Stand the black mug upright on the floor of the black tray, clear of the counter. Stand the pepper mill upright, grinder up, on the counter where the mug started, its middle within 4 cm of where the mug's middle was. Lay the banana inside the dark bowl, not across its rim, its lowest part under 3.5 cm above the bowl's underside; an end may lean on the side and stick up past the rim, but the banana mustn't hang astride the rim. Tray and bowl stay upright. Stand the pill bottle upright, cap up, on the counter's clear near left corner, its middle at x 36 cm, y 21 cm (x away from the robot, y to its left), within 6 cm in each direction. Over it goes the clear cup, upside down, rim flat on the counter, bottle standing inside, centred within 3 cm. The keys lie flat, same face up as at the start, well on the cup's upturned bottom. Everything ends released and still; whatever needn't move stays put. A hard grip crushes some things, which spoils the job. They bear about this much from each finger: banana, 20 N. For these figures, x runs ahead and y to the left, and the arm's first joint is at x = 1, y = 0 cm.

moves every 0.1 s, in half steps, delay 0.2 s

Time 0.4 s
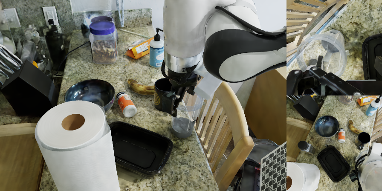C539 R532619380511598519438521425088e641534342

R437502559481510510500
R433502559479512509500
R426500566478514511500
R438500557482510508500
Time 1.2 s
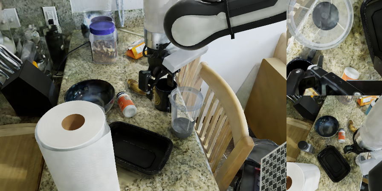C539 R517622397503600500425502434081e625535353

R440524558480512512500
R435528558479514513500
R430534564478516515500
R443526553484512512500
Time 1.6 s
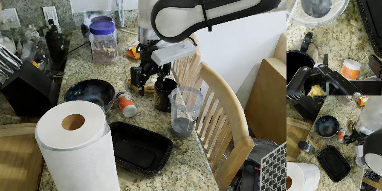C539 R509627405497599490420492440072e617537359

R445528554484512512500
R446526548484512512500
R447522546483510514500
R452520544484510512500
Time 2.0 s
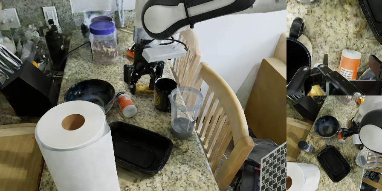C539 R503632412491598482416483448072e610540365

R457516540487508511500
R467508530491504509500
R470506525493502508500
R473504519493502508500
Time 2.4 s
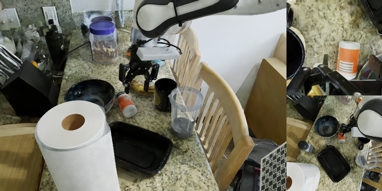C539 R498637417486596476414476455072e606543370

R475504520493504508500
R477506521493504508500
R478506522494504506500
R478506522494502506500
